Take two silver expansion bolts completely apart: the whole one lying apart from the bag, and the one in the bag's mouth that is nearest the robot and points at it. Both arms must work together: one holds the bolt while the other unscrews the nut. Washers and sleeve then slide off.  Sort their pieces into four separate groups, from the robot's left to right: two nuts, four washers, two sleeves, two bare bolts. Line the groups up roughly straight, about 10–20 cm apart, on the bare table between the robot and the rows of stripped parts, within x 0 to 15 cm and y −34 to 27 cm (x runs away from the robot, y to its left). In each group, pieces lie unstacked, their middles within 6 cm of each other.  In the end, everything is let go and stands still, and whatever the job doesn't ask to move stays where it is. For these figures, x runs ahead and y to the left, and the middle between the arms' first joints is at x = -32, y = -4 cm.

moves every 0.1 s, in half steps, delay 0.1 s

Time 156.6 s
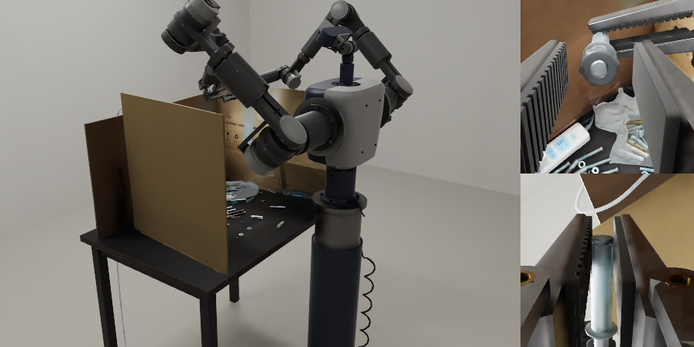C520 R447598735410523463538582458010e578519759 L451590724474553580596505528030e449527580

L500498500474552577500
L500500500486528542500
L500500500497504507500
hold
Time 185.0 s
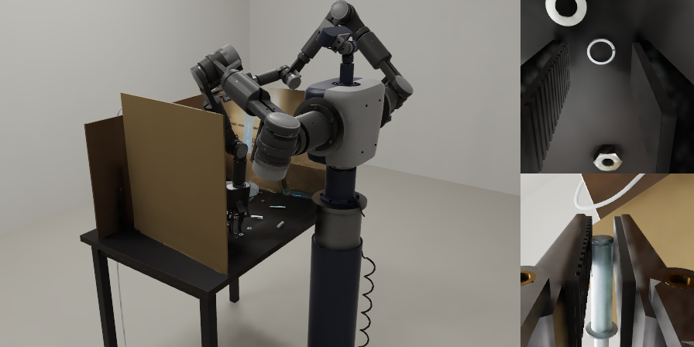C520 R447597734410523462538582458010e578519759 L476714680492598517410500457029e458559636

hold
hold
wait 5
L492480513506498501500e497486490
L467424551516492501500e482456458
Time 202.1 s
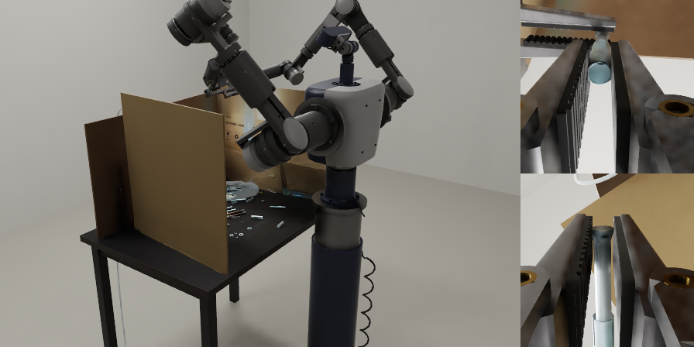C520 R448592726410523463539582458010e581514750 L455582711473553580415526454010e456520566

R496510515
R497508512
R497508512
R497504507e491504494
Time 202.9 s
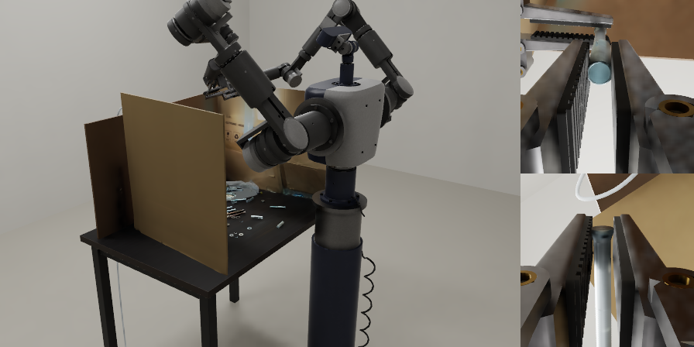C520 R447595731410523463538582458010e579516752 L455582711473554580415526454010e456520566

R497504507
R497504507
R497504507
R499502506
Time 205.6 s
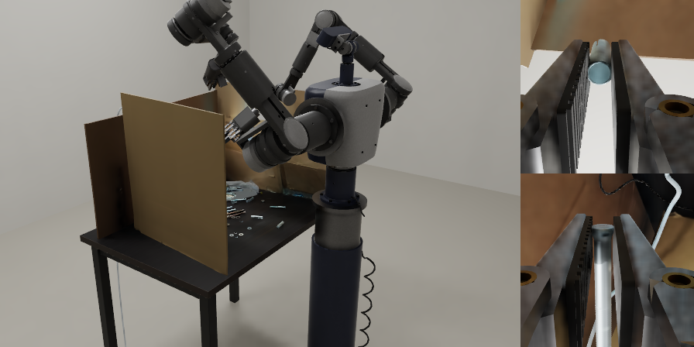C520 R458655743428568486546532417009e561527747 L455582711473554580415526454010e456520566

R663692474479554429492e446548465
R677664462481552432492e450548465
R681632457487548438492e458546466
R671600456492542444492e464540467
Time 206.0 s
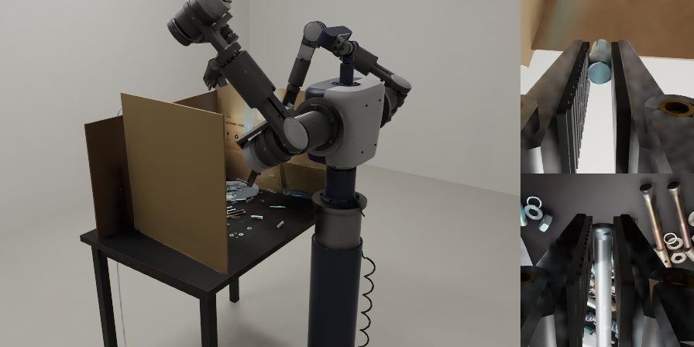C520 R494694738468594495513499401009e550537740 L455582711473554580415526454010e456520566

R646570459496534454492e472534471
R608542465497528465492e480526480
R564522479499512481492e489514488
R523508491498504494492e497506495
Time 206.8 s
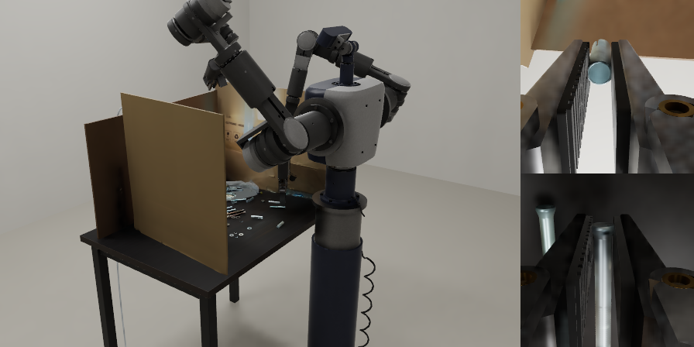C520 R523708729499600495487495401009e544544735 L455582711473554580415526454010e456520566

hold
hold
R500512500e493510493
R500538500e481532494
R502542499e480538500
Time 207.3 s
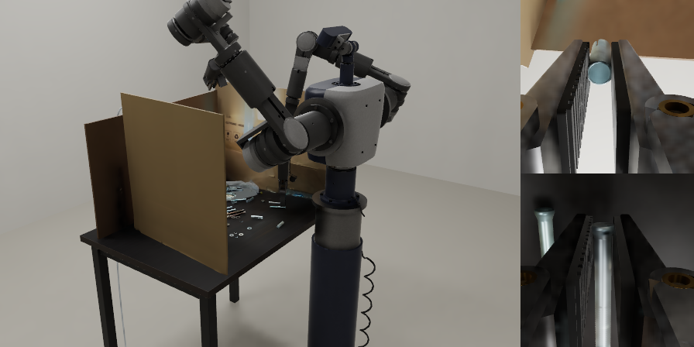C520 R523710729499600495487495401009e544545734 L455582711473554580415526454010e456520566

R505522497e488520501
R502506499
hold
hold
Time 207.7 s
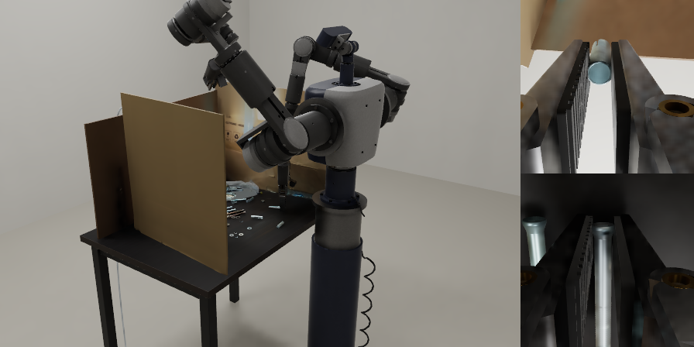C520 R523714729499600495487495401009e541549734 L455582711473554580415526454010e456520566

hold
R501500502500500500519
R500500500500500500519
R500500500500500500516
hold
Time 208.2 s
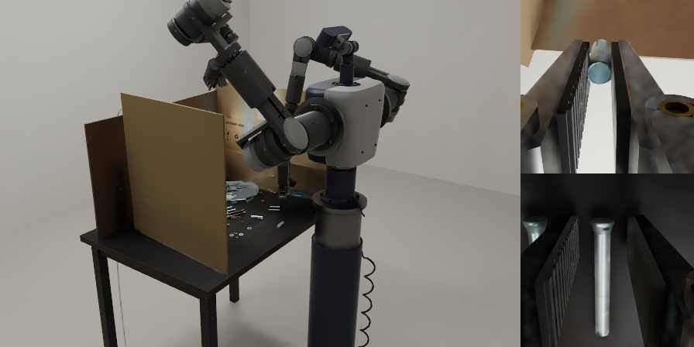C520 R523714729499600495487495401024e541550734 L455582711473554580415526454010e456520566

hold
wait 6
R490496503501496504500e502496496
R459482508500488514500e508486504
R417460515500476524500e518472519
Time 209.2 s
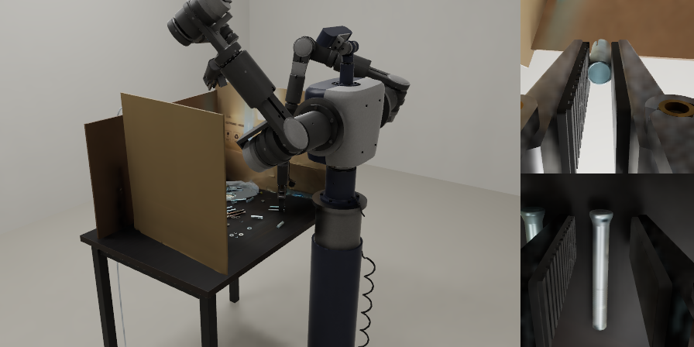C520 R521714729496600495490494401026e542549735 L455582711473554580415526454010e456520566

R381434519500466537500e528458532
R350404521503458549500e540448538
R336370522508450559500e549440541
R330336516511446563500e561434550
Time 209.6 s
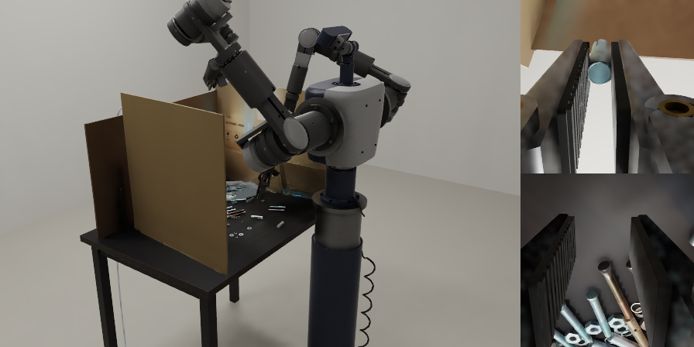C520 R494698733468594492523499403026e548540740 L455582711473554580415526454010e456520566

R335304510516446570500e569434549
R352278500521444574500e576434544
R377260493525450573500e582438542
R406252486528454573500e584442538
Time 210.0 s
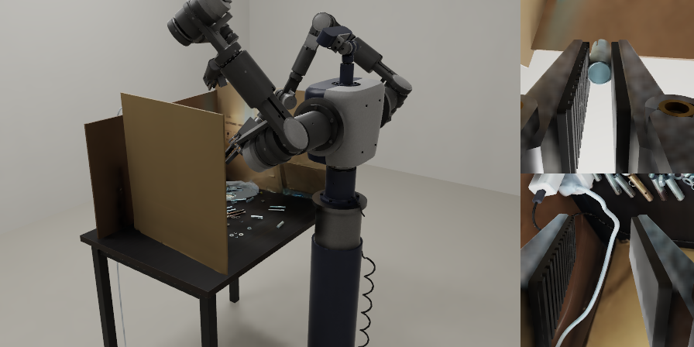C520 R461655733430569480554533423026e562527750 L455582711473554580415526454010e456520566

R436258479527460569500e582450532
R465280478527466562500e575458525
R485316479523474552500e564468521
R498364484518482539500e548478515
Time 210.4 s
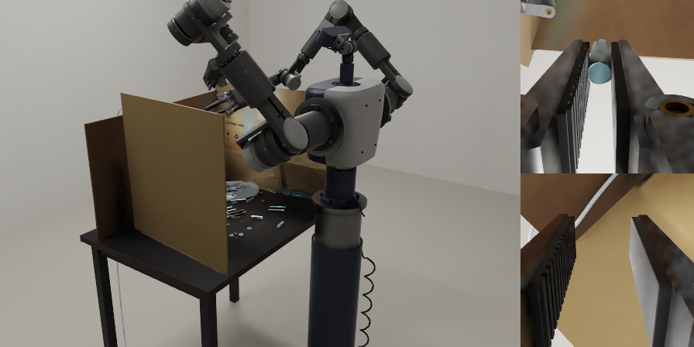C520 R448607727412534467547573451026e577518756 L455582711473554580415526454010e456520566

R503420493508492521500e529488509
R503470500503498508500e512496503
R502494499
hold
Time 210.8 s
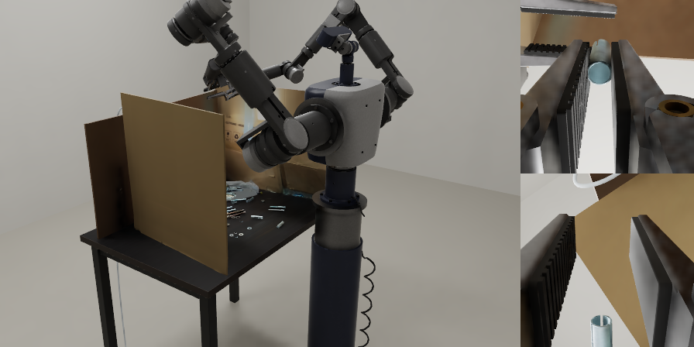C520 R449592726410523463539582458026e583515758 L455582711473554580415526454010e456520566

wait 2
R503494490500500500511
R506488481500500500511
R506482478500500500508
R506484478
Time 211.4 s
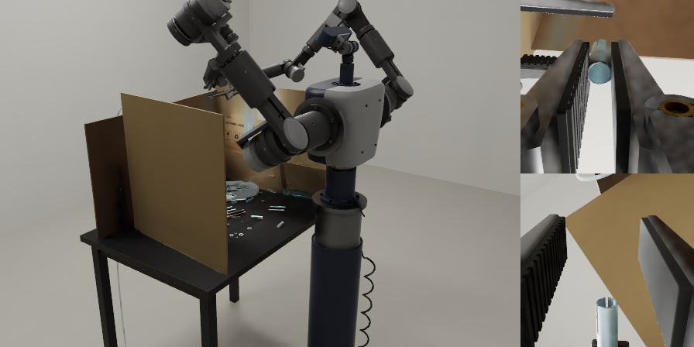C520 R449590723410523463538582458034e585514756 L455582711473554580415526454010e456520566

R506484478
R508486477
R507484475
R506486478
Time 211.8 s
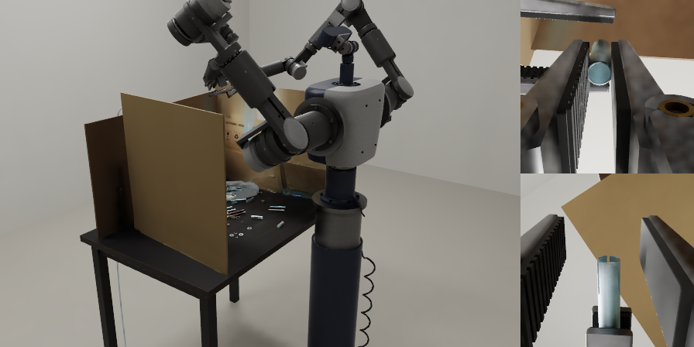C520 R451587719410523463538582458035e587511752 L455582711473554580415526454010e456520566

R503492488
R502498496
hold
hold
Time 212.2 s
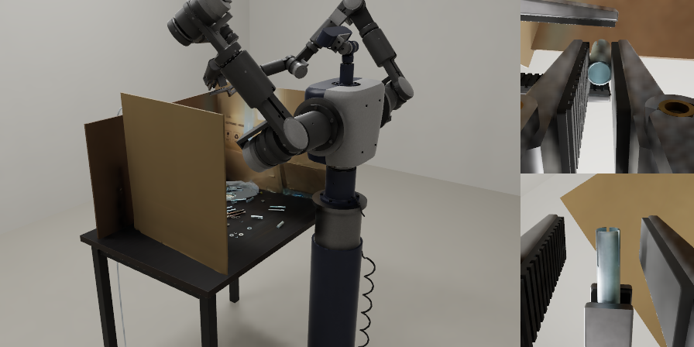C520 R452585717410523463538582458035e588510750 L455582711473554580415526454010e456520566

hold
R500500500500500500492
R500500500500500500492
R500500500500500500483
R500500500500500500484
R500500500500500500486
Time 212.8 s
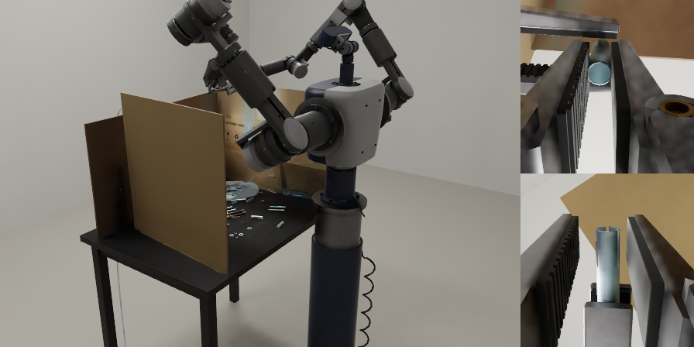C520 R452586717410523463538582458017e588510750 L455582711473553580415526454010e456520566

R500500500500500500491
R500500500500500500492
R500500500500500500492
R500500500500500500495
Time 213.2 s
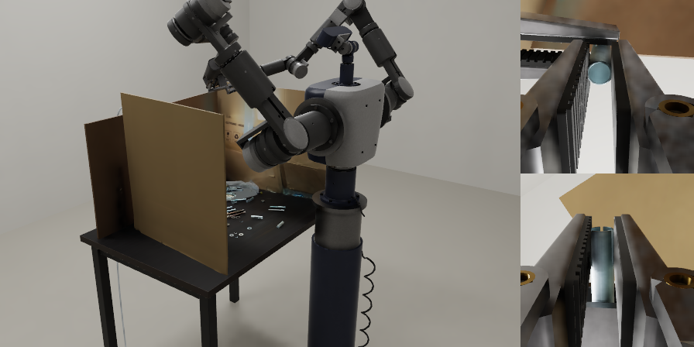C520 R452586717410523463538582459010e588510750 L455582711473553580415526454010e456520566

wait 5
L500500500500500500525
L500500500500500500525
L500500500500500500520
L500500500500500500505
hold
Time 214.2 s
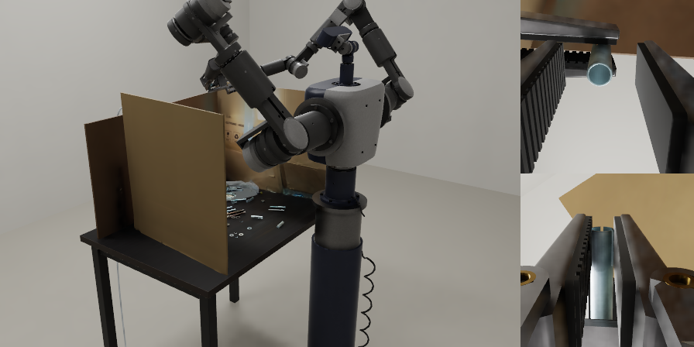C520 R452586717410523463539582458010e588510750 L455582711473553580415526454033e456520566

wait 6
R499506498499500498491e497502502
R497522500495502494491e490506503
R494544499492504486491e481510501
R493568497489504478491e471514501
R494586495486506473491e463518500
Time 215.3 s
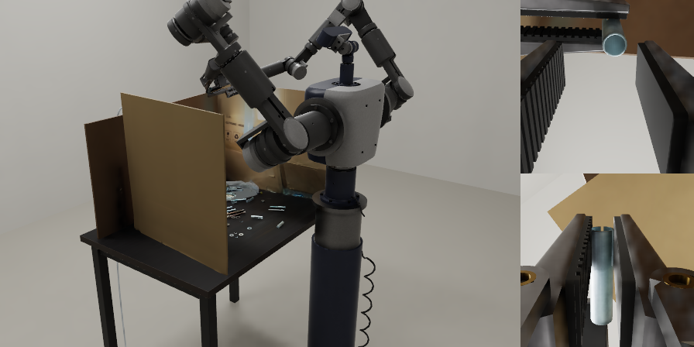C520 R451592716411528464544577454010e585511750 L455582711473553580415526454033e456520566

R497606495484510467491e456524500
R501620492482512461491e451528501
R507632490480514458491e446534500
R513642488480516455491e442538498
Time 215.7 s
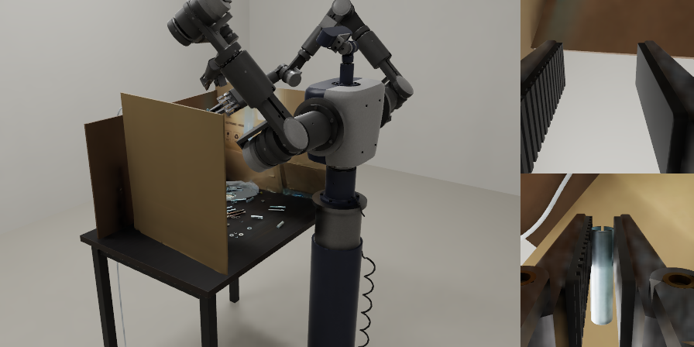C520 R451615716418546466557556440010e576516750 L455582711473553580415526454033e456520566

R522650486482520454491e439544497
R531650485483524453491e439548497
R542652482482526451491e439550494
R549650482484528450491e440554492
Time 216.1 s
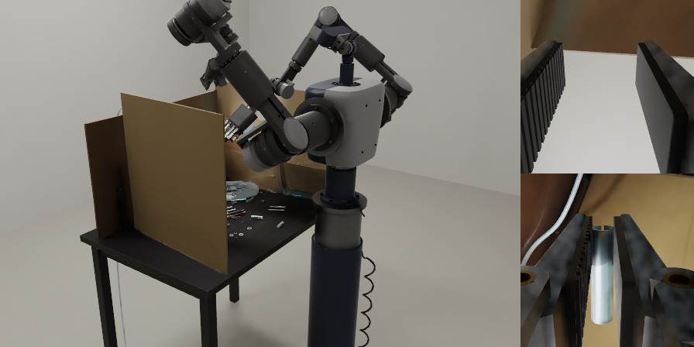C520 R456646714433568471559525423010e564525750 L455582711473553580415526454033e456520566

R556646482487530451491e441558490
R562638480491530453491e445560488
R568628478493532456491e448560486
R570616474494534457491e451558483
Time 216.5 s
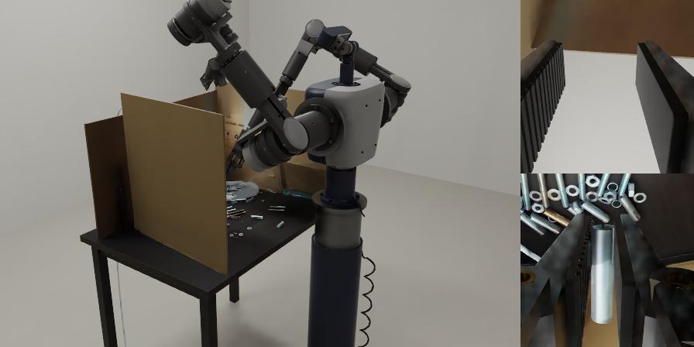C520 R468676711455586477542498409010e552537748 L455582711473553580415526454033e456520566

R575610481498530460491e457560484
R572596480500532463491e460558485
R570582477502528469491e466554483
R565572478503526473491e470550482
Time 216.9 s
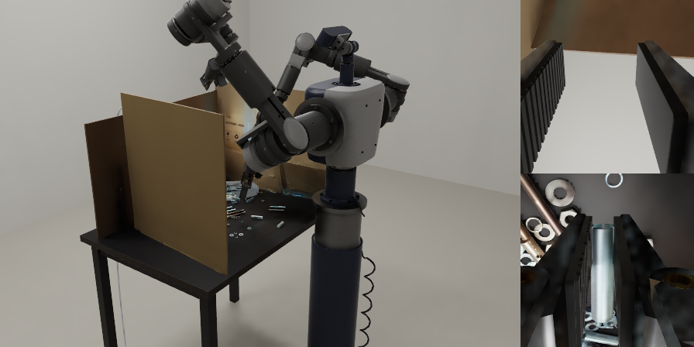C520 R483698708477596485515488402010e543549744 L455582711473553580415526454033e456520566

R562562483506524474491e473548483
R554550483505522477491e477542485
R546540482504518482491e482536486
R537532486503514488491e487528489
